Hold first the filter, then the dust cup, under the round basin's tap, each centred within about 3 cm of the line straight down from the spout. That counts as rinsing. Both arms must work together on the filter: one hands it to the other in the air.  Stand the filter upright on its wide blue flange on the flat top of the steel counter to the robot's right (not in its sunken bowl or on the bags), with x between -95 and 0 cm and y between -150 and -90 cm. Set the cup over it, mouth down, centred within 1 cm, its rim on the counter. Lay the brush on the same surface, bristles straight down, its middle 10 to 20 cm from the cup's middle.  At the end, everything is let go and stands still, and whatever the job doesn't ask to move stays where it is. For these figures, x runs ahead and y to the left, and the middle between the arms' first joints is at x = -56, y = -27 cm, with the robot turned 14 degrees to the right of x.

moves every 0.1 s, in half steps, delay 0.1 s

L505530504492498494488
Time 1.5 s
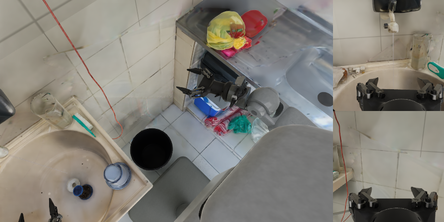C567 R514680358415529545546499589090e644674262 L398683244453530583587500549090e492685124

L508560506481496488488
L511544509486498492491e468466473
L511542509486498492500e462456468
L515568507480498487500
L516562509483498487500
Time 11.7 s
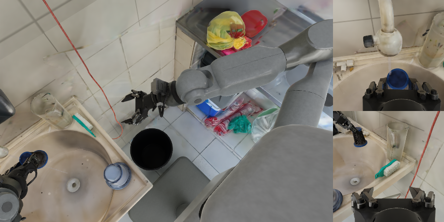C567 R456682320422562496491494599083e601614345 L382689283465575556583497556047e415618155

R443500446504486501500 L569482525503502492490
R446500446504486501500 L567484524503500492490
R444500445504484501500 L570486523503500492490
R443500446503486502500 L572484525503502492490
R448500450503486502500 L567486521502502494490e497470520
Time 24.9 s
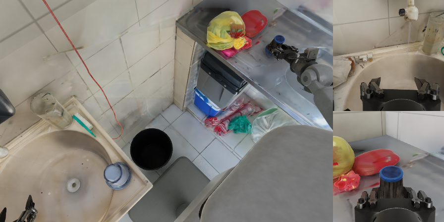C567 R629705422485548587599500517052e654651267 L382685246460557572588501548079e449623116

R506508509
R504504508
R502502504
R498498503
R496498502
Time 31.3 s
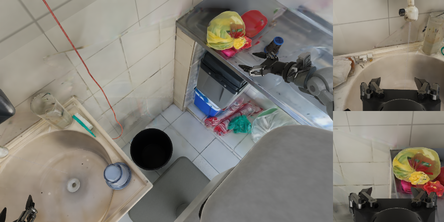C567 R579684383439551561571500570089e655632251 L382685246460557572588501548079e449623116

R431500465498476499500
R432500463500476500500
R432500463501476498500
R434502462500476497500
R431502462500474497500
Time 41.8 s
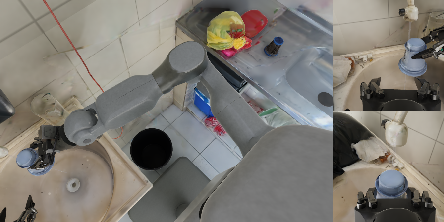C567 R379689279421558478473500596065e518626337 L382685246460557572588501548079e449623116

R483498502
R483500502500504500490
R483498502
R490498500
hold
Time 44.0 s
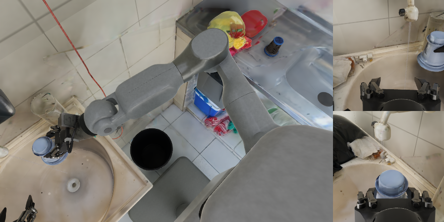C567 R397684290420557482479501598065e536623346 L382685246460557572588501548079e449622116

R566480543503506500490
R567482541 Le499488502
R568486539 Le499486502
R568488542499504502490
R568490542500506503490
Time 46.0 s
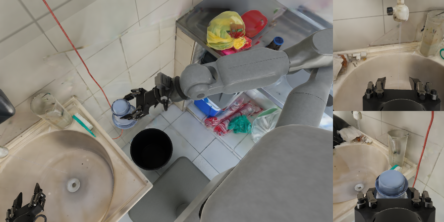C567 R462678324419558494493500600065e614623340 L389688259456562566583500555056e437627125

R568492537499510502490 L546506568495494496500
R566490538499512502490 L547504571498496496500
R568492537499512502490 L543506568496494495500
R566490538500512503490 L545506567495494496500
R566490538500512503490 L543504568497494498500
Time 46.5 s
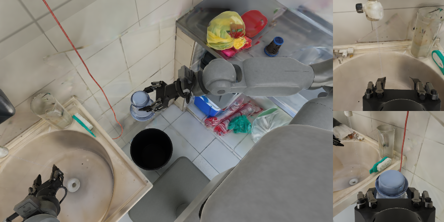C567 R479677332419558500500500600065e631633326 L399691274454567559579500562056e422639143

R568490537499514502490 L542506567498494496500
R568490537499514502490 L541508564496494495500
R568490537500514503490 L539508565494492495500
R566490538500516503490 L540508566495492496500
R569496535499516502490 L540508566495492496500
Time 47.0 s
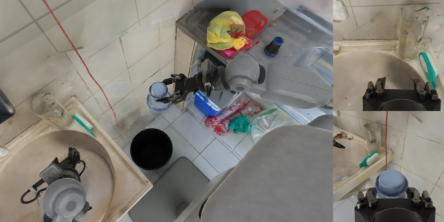C567 R495675341419557509511500599065e644641309 L409693290452570552573500568056e412649168

R570500533500514500490 L540512563495492496500
R572500535500516500490 L537510566495492496500
R572500535500516500490 L537510564494492495500e489484603
R572500535499516502490e530478425 L537508564495492496500e486450600
R572498535499516502490e526468427 L533506563496492499500
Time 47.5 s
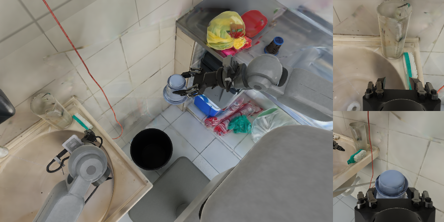C567 R511674348420556519522500597065e652641292 L419696306451575545567499574056e409651194

R574504534497516498490 L534510561494492498500
R573500536498516499490 L516504538
R574498539500516500490e514466435 L497498513
R572496537500516500490e512452439 Le494454501
R574504534500516497490 Le493442502
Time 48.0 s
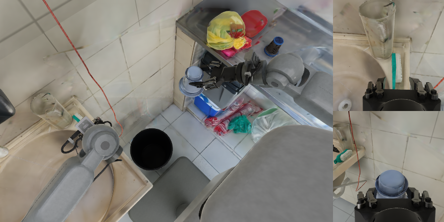C567 R528673357423557528534500594065e656635276 L424697314452577542565500576056e409640208

R573502533500514500490 L494494501
R572498535500514500490e503454450
R573496536500516500490e501442453 Le498452503
R577504534498518496490 Le499434504
R574502534498516499490 L496496499
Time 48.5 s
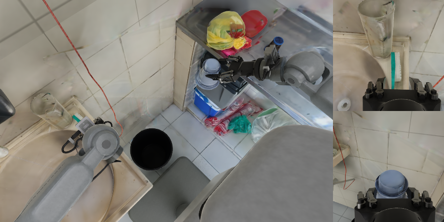C567 R544673365427557537545500589065e656625265 L424697314451576542565501576056e408632208

R569496535500516500490e496458466
R572496537500518500490e493450470 Le502448504
R573502533498518499490 Le504438505
R570500536498518499490 L496496499
R569496538500518500490e495470481
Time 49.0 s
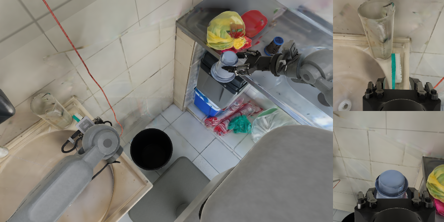C567 R561672374433557547557500582065e656618258 L423697314450576542565501576056e408623210

R569496538500520500490e492466484 Le505454504
R572500537498520499490 Le506444505
R568496539500520500490 L496496499
R567494541500522500490
R565496540500522500490e494474495
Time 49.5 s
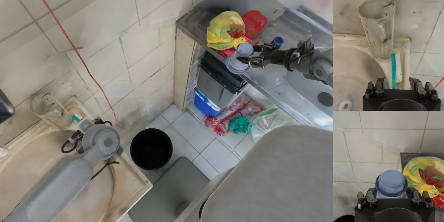C567 R577671384442558557570500571065e655614256 L423697313450576541565501576056e409618210

R565494540500522500490e494470498 Le508456506
R569498538498522499490 Le510452507
R565496540500522500490 L494496501
R564494541500524500490
R554494539500522500490e496476509
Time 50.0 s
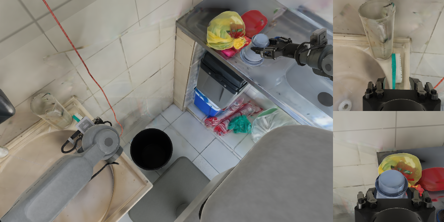C567 R593670394455558568583500556065e654610256 L423697313450576542565501576056e410613211

R533494526502512501490e493468510 Le508472503
R528500519500510500490 Le506470505
R530500520500512500490 L497496500
R528498519500512500490
R521498516500508500490e496480509
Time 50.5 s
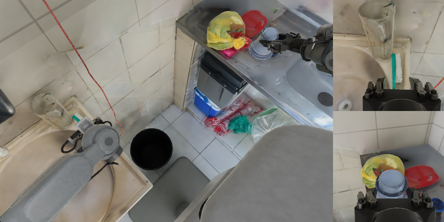C567 R601669400462557573589500546065e653607258 L423697313450576542565501576056e411610212

R516498512500506500490e494474511
R516502509498506499490
R513500510500506500490 Le503484502
R513498510500506500490 Le505484504
R511498509
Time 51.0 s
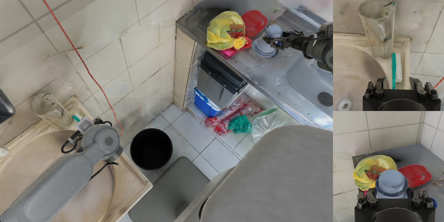C567 R605669403466558575591500541065e653604260 L423696314450576541565501576056e411609212

R511498509500504500490e495482506
R506500505e495482506
R504502501
hold
hold
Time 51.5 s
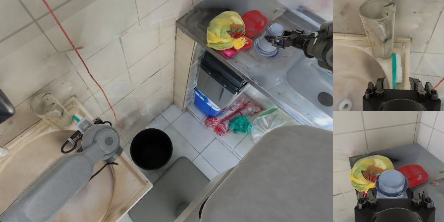C567 R606669404468558575592500540065e652602261 L423697313450576541565501576056e411608212

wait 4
R516502512499506502490
R530504523500512500490
R546510535500516500490
R550512540500518500490
R538508532500514500490
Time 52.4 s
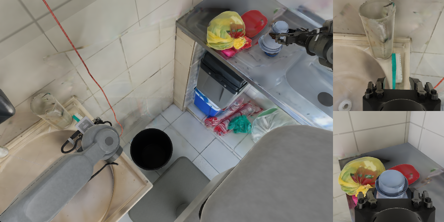C567 R615670410476558578596500529065e652603264 L423697313450576541565501576056e411608212

R534506531499514502490
R547508541499518502490
R553510546500520500490
R544524541500510500490
R538540536
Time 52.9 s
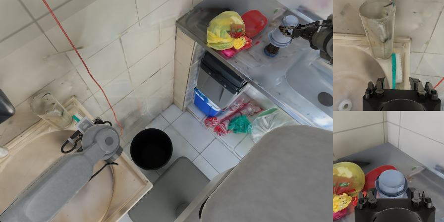C567 R627672419487558581599501516065e653605271 L423697313450576541565501576056e411608213

R526560522 L489526511500498500500
R510572510 L475550523500494500500
R496564502 L471554518498492499500
R494556501 L471546518
R494548501 L471540521
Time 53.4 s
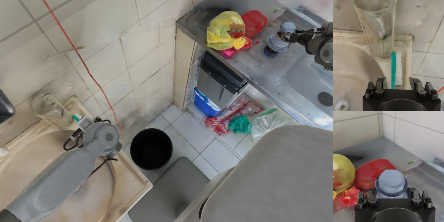C567 R631686422487558581599501516065e653608277 L419705318450577540563500578056e412612217

R496546499 L472540517
R497536500 L477532513
R497528500 L483524509
R496518502 L488516506
R496514502 L493508502
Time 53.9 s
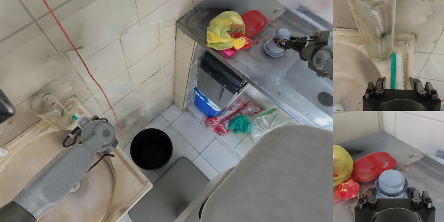C567 R631695422487558580599501516065e654611279 L415712321450577540562500578056e412616219

R496514502 L496504499
R497514500
R496514502
R498512503
R496512502
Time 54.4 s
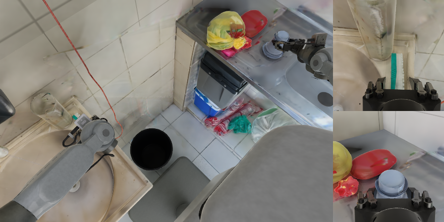C567 R631698422487558581599501516065e654611280 L415712321450577540562500578056e412616219

R497512500
R497512498
R497510498
R497510498
R497510498
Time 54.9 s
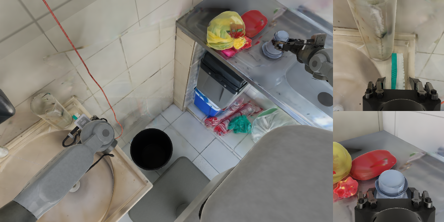C567 R631698423487557581599501516065e654612281 L414712321449577540562500578056e412616219

R496510495
R496510495
R496510495
R496510495
R498510496
R498510496
R496510495
R496510495
R496510495
R496502495
R498494496
R494494498
R493494502
R495498504
R496502502
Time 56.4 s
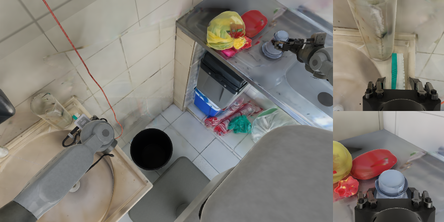C567 R630698423487558580599501516065e654612281 L414712321449577540562500578056e412617219

R497504500
R499504502
R498504503
R498504503
R498500503
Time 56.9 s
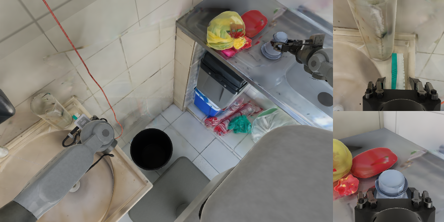C567 R630700422487558580599501516065e653612281 L414712321449577540562500578056e412617219

R498498503
R498498503
R498498503
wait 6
R500498500500500500525 L500500500500500500460
R500498500500500500525 L502500501500500500460
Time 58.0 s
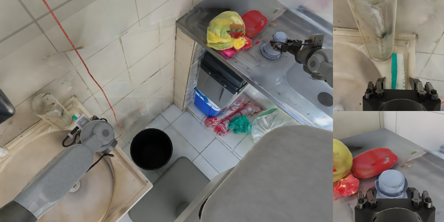C567 R630700423487558580599501516067e653612282 L414712321449577540562500578045e412617219

R500498500500500500523 L502500501500500500460
R501500498500500500508 L500500500500500500474
L502500501500500500475
L502500501500500500475
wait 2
R504478478 L510474497
R508456453 L518450493
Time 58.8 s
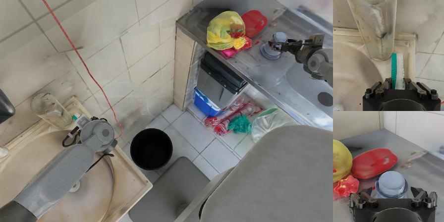C567 R629698421486558580599501516089e653611278 L415712320449577539562501579025e412615219

R516438437 L526426495504506505490
R518432431 L527422491503512510490
R494446435500494500500 L523448490503518515490
R469462441503486500500 L513470493503520520490e499484484
R460476450503484500500e496494446 L510492487501518518490
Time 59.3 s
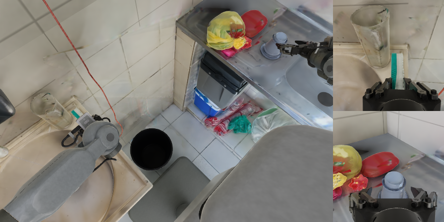C567 R627685406482557580598501522089e653605263 L420698319446571546570506572025e412609216

R454486458503484502500e499502459 L507492490502518517490
R442492463505480504500 L507492490502518517490
R436500466504478501500 L507490490502518517490
R436502466504478501500 L507490490502520517490
R434502465503478502500 L506490489501520518490
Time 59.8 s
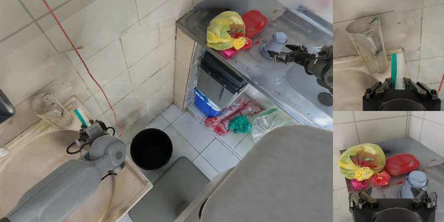C567 R613683397467554577592501539089e652604256 L421696317444561557579516559025e412607213

R437502464503478502500 L506492489501518518490
R436500466503478502500 L507492490502518517490
R436502466502478501500 L507492490502518517490
R436502466502478501500e502514491 L507492490502518517490
R434502465502478501500e503514492 L507490490502518517490
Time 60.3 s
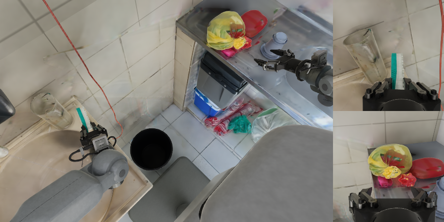C567 R597684388451552570582500557089e652605254 L423693316446550567584529546025e412604211

R434500465502478501500 L506490489501518518490
R434500465502478501500 L506492489501518518490
R436502466502478501500 L506494489501520518490
R432504463500478500500 L506492489502518517490
R432504463500478500500 L504492491502518517490
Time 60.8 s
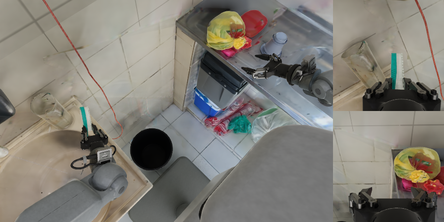C567 R581684379438550560570500571089e653606254 L424691314450540577585542533025e412601208

R430502464500476500500 L506492492502518517490
R430502464500476500500 L503492490501518518490
R431502465500478500500e505512516 L506492489501518518490
R431504462498478499500e505514519 L504492488502516517490e497498480
R430500464500476500500 L506492489502518517490e497500478
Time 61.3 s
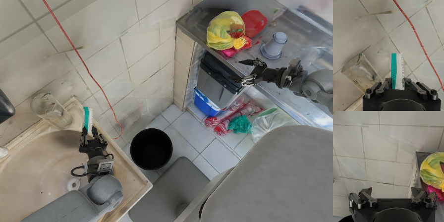C567 R565685370428551547555500584089e653607258 L426689313458531586581555520025e413599205

R430500464500476500500 L504494491502518517490
R430500464500476500500 L504494491501516518490
R429500461498476499500 L504492491501516518490
R431502462498476499500 L506490492501518518490
R431500462497474498500 L510492493502518517490
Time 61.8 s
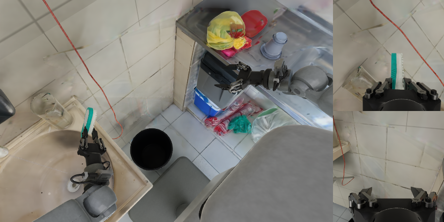C567 R548684361420551532537500593089e654609266 L428687312469523592573568507025e413598203

R430500459496472499500 L515492494502518517490e500496487
R435500463498474499500e501518548 L514494495502518517490e499498489
R437502464497476498500e500522553 L523494500503520522490
R432494463497474498500 L534494501503524525490
R429492461497470498489 L551498506502526527490
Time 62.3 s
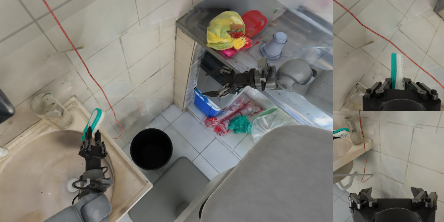C567 R533684352417554512516502599089e654612278 L435685311484516597560580496025e413597203

R429492461495470496489 L556498510502526527490
R435494463494472495492 L567500514503526525490e504506534
R438494463495472496500 L567504514503524525490e503512535
R455496476497480498500 L550502513502516517490
R460496477495482496500 L551500516502516514490
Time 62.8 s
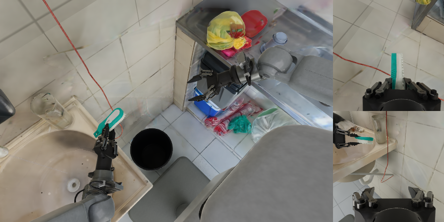C567 R519682343418556491493506600079e650616295 L450685314502513599540591488025e415597212

R458494476495480496500 L562500517502518517490
R457492474495478496500 L564502519502518517490
R457494474494478495500 L567502518504518518490e508512536
R454492475494478495500 L567502518504518518490e507514533
R457492474495478496500 L564504519502518514490
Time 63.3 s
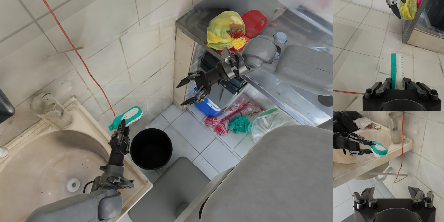C567 R510681337424559474477512597079e645621308 L466686319515512598523596485025e418598222

R471494483496486499500 L540500513503512510490
R477496487496490499500 L531500512503508510490
R480496487497490498500 L533500510501508508490e500510507
R477494487497488498500 L536498510502510507490e496512502
R480494490497490498500 L522498507502506507490
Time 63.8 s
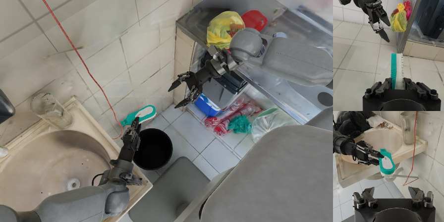C567 R504680333428560464466515593079e640625317 L476687321524512596513598484025e420599227

R483496492498492499500 L518500506501504506490
R488496493498494499500 L518498506500506503490
R489496494498494499500 L516498505500504503490e492512494
R488496496 L514498505502504504490e490514490
R488496496498496499500 L514498505502504504490
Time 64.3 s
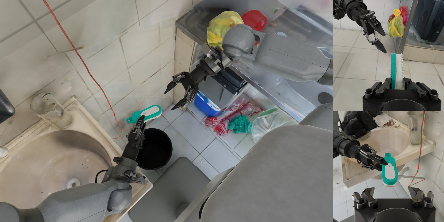C567 R501679332431560460462517591079e636627322 L480687322527513595509598484025e420601228

R491496496498496499500 L511498506
R491496498 L509496504
R496498499 L503496502e495506494
Le493506492
hold
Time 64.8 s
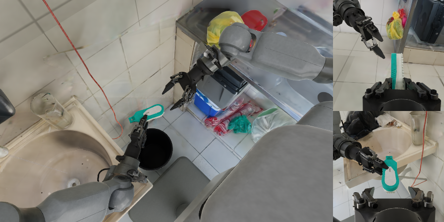C567 R500679331432560458460518590079e634628324 L482687323528513595507598484025e419602228

hold
hold
R477512487
R460522477497498500500
R464522468494494501500
R472522474
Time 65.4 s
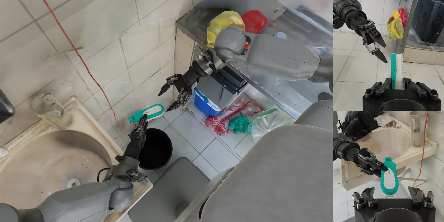C567 R495681328432560457459518589079e632630327 L482687323528513595507599484025e418602227

R475520481
R479518479 Le491510488
R483516482 Le491510488
R487514485
R490512487
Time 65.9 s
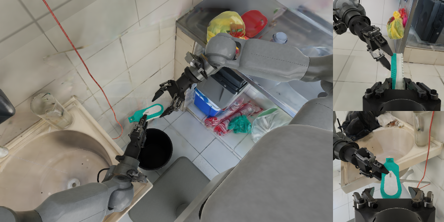C567 R490685326432560457459518589079e628631330 L482687323528513595507599484025e418603226

R490510487
R490512490
R490512487
R493508490
R496504492500500500460
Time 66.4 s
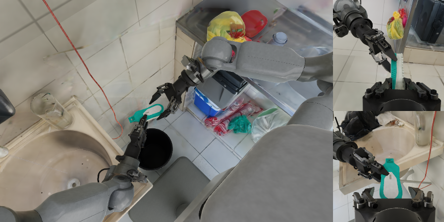C567 R487687324432560456459519589079e627632331 L482687323528513595507599484025e418603226

R501504496500500500460
R501502496498500499460
R502502497498500499460
R502502497498500499460
R501502498500500500460
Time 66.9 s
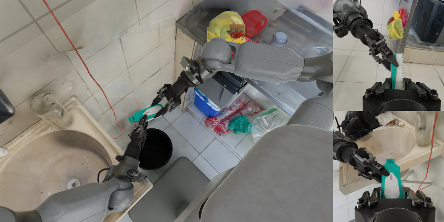C567 R487687323432560457459518589045e627632332 L482687323528513595507598484025e418603226

R501502498500500500460
L500500500500500500537
L500500500500500500537
L500500500500500500532
L500500500500500500513
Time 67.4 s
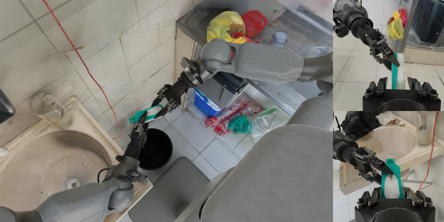C567 R487687323433560456459519589045e627632331 L482687323528513595507598484059e417603225

hold
hold
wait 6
R520500513500506500490 L492496471
R541500526501514498490 L484492442
R547504528501516498490 L481496440
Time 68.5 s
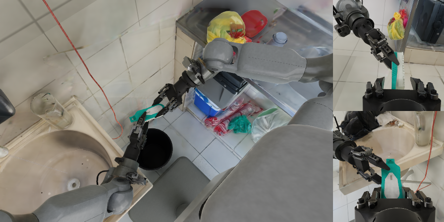C567 R491687326431560460463518591045e630630328 L480686318528513595507599485061e417602222

R551504529501516498490 L483496439
R558506532501518498490 L483492434
R560506533502518497490 L483494434e487486437
R566508533502520497490 L491498463e492496458
R567504534501520498490 L495502486
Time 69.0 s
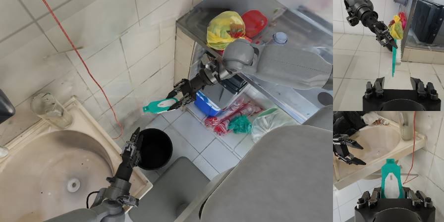C567 R503687333426561472476515596045e641623315 L476684304528513595507599485061e414598211

R572506535500522497490
R572506535502522497490
R573508536502522497490
R573508533501522498490
R573508533501522498490
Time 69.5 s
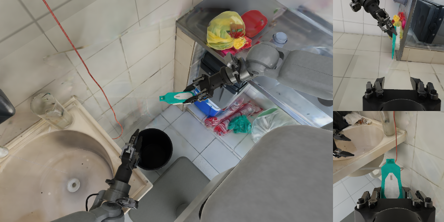C567 R520688341423562486494514599045e649615299 L476684304528513595507599484061e414598210

R573506533502522497490
R572504535502522497490
R570504533501522498490
R572504535503524500490
R572504537503524500490
